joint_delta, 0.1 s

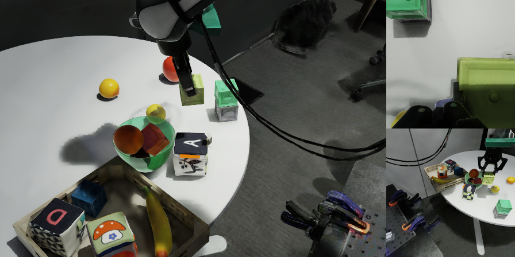R joints -21 32 7 -99 -20 122 -40, 598 -206 191, -19 -19 -96, -62 78 -3, 51. Camera 149 545 830, 38 -64 -66, -86 -51 0

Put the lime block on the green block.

R466500500507518500440461
